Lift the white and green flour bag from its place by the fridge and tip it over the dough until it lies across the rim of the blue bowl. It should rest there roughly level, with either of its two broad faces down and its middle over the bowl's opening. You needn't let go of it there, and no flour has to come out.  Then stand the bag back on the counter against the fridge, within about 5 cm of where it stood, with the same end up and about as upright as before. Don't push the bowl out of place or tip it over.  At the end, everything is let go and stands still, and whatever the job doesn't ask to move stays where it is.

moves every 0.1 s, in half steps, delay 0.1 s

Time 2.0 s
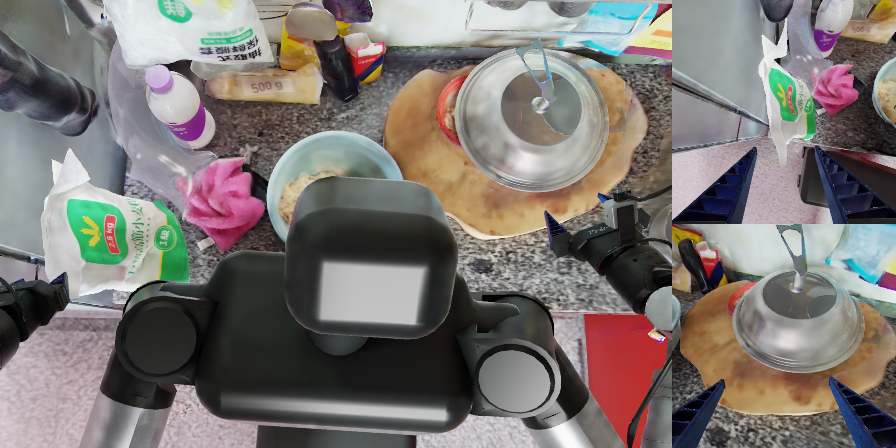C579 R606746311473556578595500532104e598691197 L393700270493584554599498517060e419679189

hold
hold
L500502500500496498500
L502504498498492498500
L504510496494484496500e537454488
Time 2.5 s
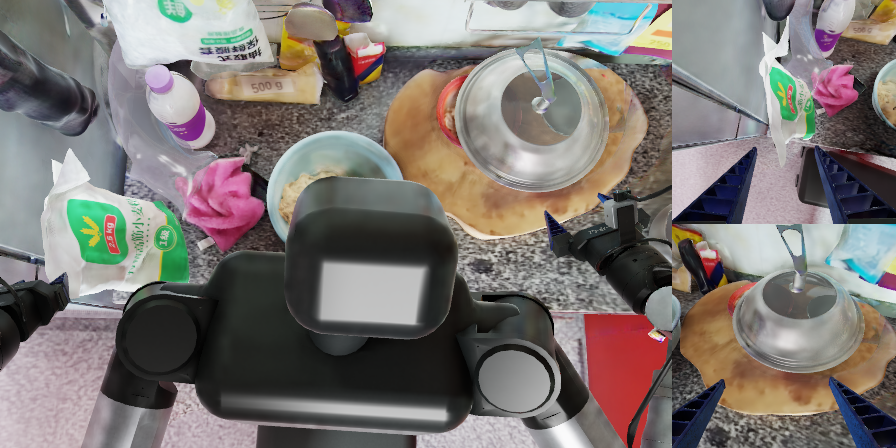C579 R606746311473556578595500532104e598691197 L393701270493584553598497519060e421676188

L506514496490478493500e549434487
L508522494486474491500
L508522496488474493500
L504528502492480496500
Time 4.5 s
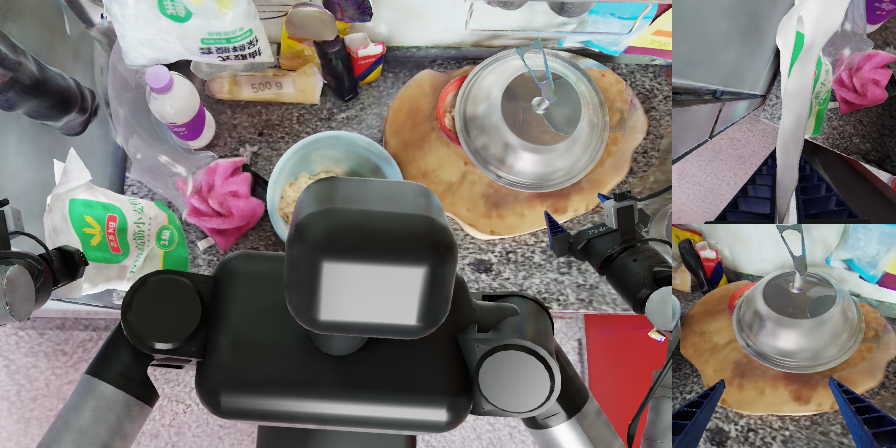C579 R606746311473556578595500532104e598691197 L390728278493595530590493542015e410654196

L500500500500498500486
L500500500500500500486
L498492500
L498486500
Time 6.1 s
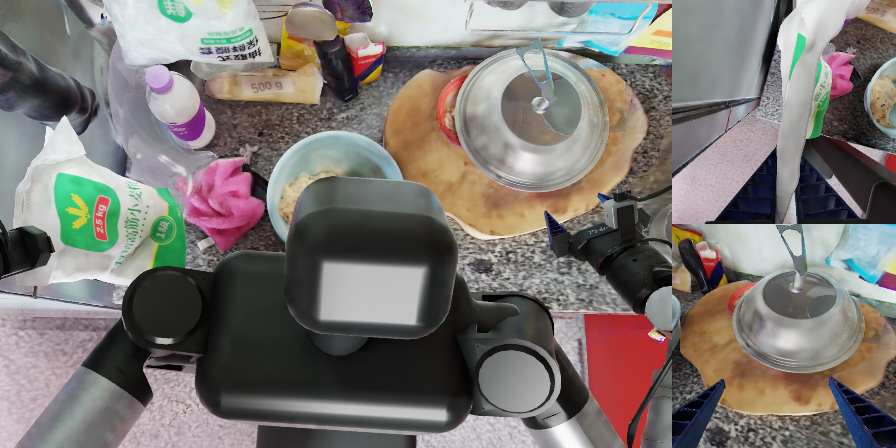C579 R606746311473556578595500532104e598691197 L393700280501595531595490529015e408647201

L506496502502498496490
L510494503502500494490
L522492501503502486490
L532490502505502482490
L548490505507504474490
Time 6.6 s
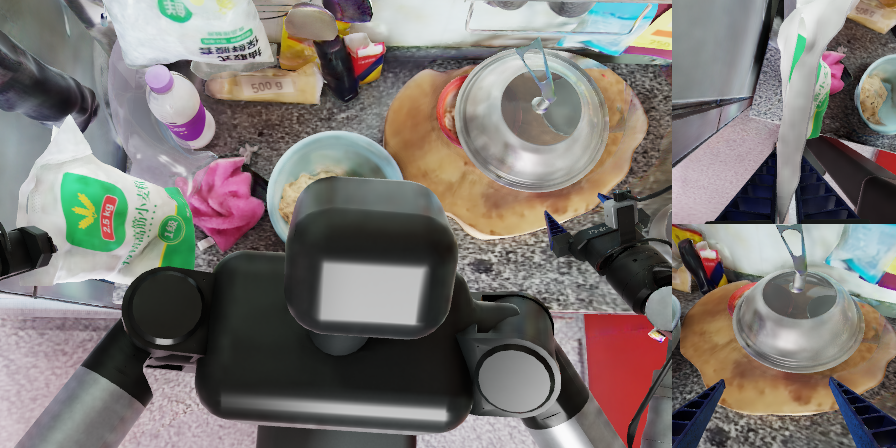C579 R606746311473556578595500532104e598691197 L396699280507594532594483528015e408648201

L558490503508504470490
L568496504506504466490e502508494
L570502504506504464490e502510494
L576514506504504464490
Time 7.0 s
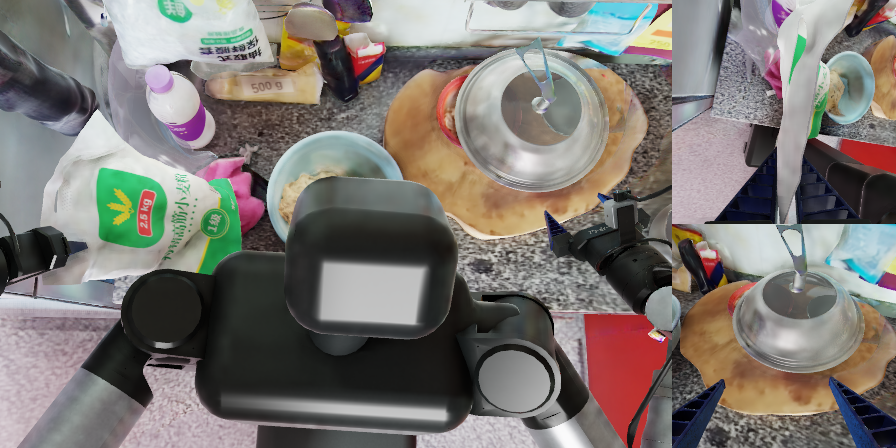C579 R606746311473556578595500532104e598691197 L409698281529589536589462524015e407651200

L580522510504504464490
L582528510502506464490
L579532512502506462490
L577540514502506462490
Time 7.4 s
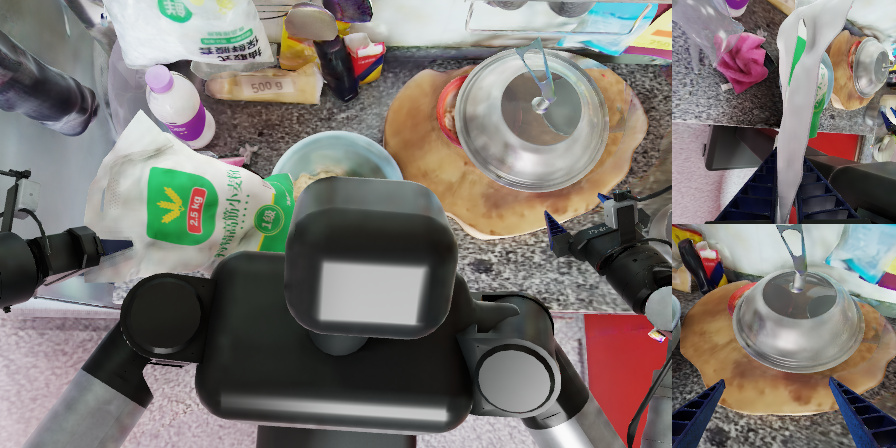C579 R606746311473556578595500532104e598691197 L424703283551578536578441520015e405656199

L577544516502506462490
L575552518500506462490
L575556520500506462490
L573562520500506462490
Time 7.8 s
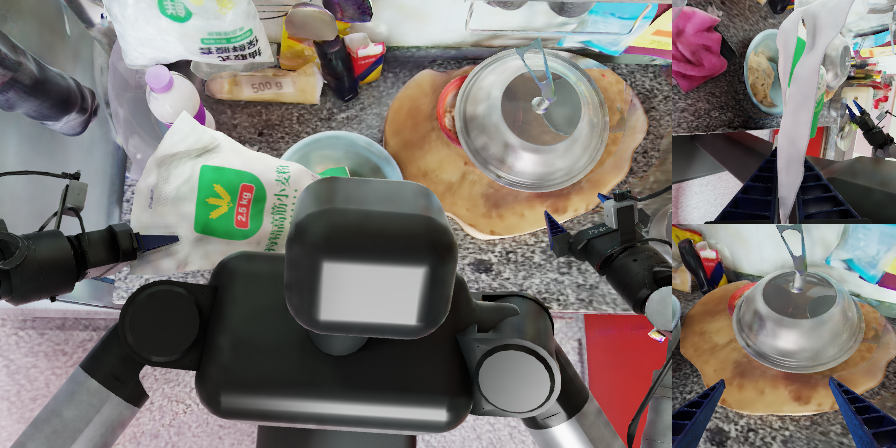C579 R606746311473556578595500532104e598691197 L439713287570563535561423516015e399663202

L569566522498504460490
L565570524498504460490
L561574527498502462490
L557578529496502462490
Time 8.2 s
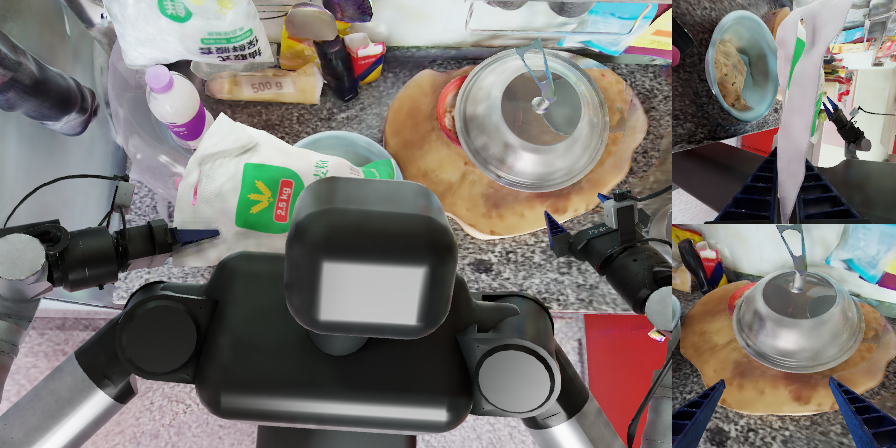C579 R606746311473556578595500532104e598691197 L451728293584542533540409513016e389675211

L550580533496502460490
L544582534498500462490
L542580536498500462490
L534566532498502468490
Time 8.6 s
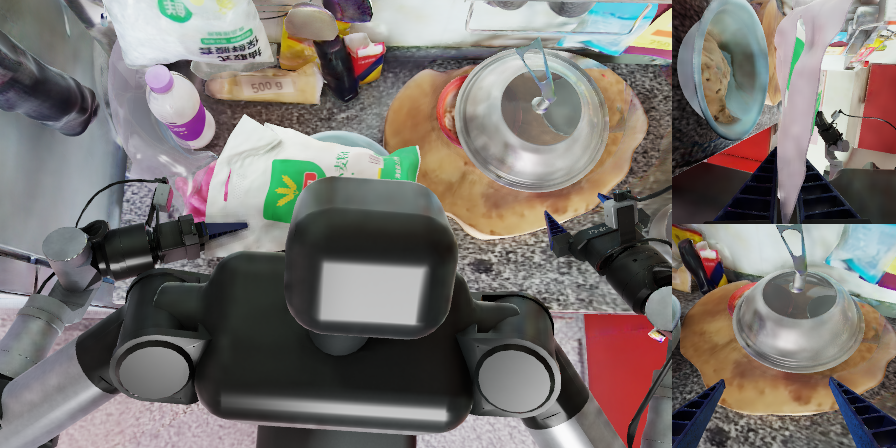C579 R606746311473556578595500532104e598691197 L460746299592520533516402514016e386697223

L527554527497502474490
L517534519499500480490
L513520511501500486490
L510504505500502492490
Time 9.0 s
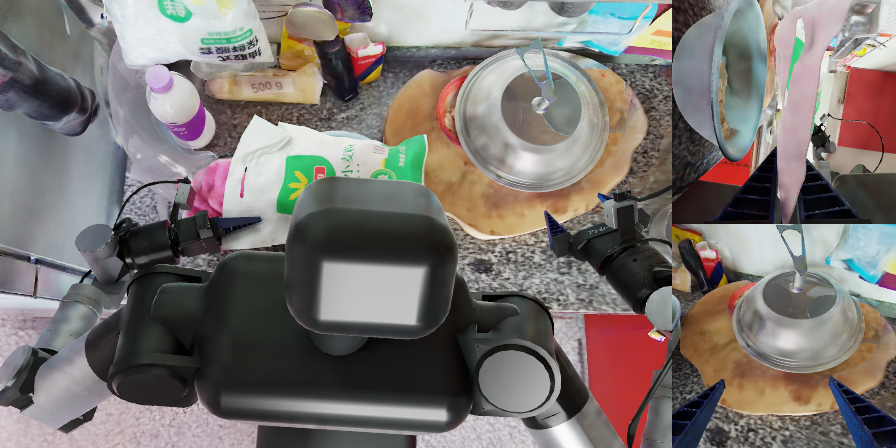C579 R606746311473556578595500532104e598691197 L464757304594507532502401515016e391715231

L508494500
L506488498
L506490498
L506490498
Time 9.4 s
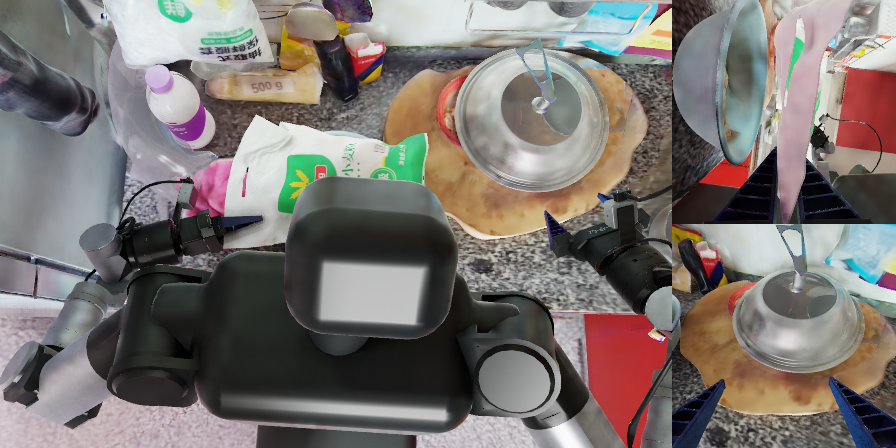C579 R606746311473556578595500532104e598691197 L464758305595505532500401515016e392717232

L504490498
L502492500
L502496500
hold
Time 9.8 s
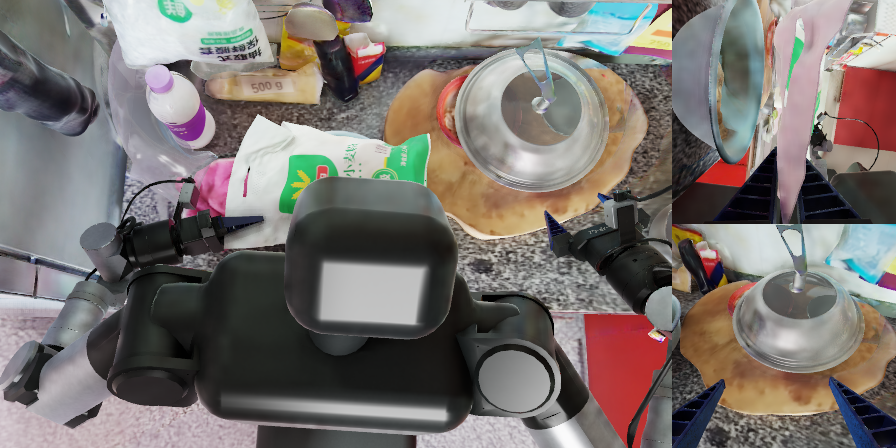C579 R606746311473556578595500532104e598691197 L465757305595504531499401515016e392717232

hold
L500506500
L500514498500500504490
L500534496500500508490
L500548496499500512490
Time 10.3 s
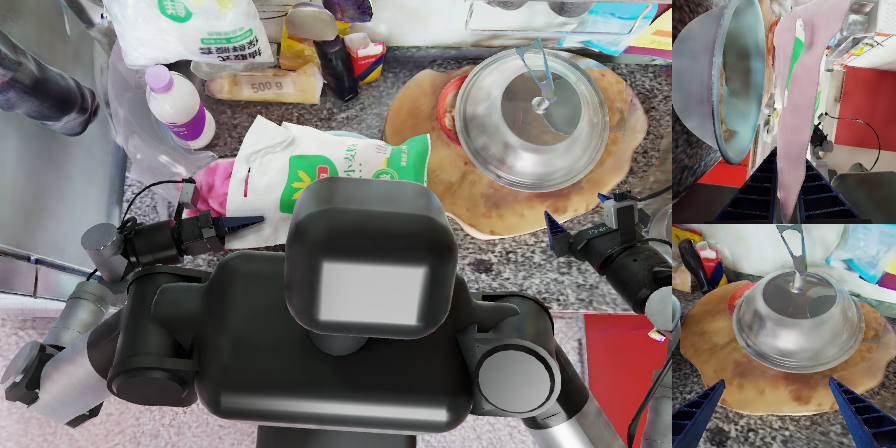C579 R606746311473556578595500532104e598691197 L465759305595505532500401515016e393718232

L502550496499498512490
L500546498501498512490
L500538498499500510490
L500528500500500508490
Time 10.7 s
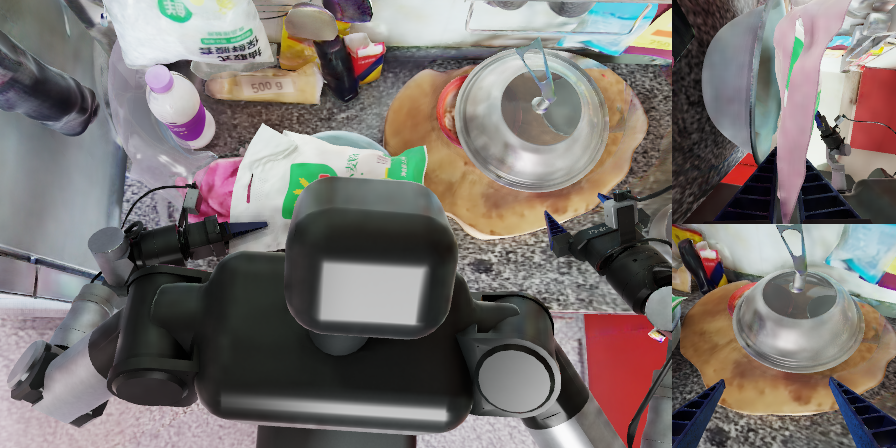C579 R606746311473556578595500532104e598691197 L465767304594512532508401515016e394719233

L498520500500500506490
L496518498
L496514500
L498510498
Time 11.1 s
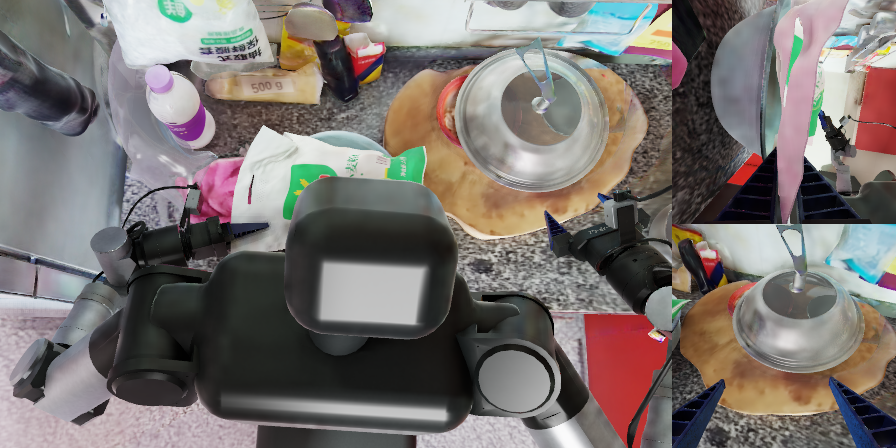C579 R606746311473556578595500532104e598691197 L465770304594514532510402515016e394720233

L498510498
L498510498
L498508498
L498506500
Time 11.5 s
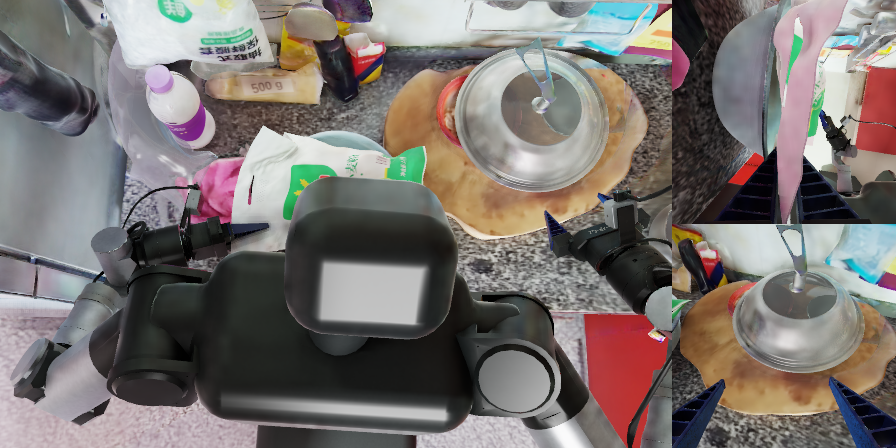C579 R606746311473556578595500532104e598691197 L465770304594514532510402515015e395720233

L498504500
L498504500
L498504500
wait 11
L500494500
L500488500
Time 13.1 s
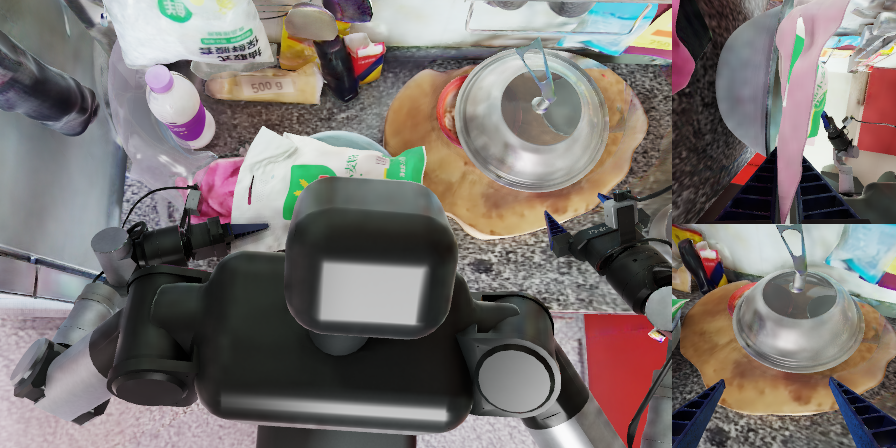C579 R606746311473556578595500532104e598691197 L465771304594515532511402515015e394720233

L500472498
L500456498
L496432492
L495414488502498498490
